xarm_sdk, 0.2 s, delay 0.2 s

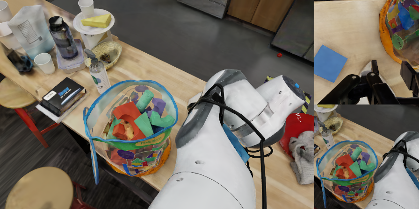R 468 -30 215, -17 39 -91, 34 89 32, 38. Camera 147 -10 882, 50 22 -83, 41 -91 0
arm.set_servo_cartesian([468.1, -29.6, 215.5, 160.7, -16.1, 164.7])
arm.set_gripper_position(361)

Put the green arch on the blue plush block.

arm.set_servo_cartesian([471.4, 28.4, 270.0, 155.1, 2.2, 180.1])
arm.set_gripper_position(368)
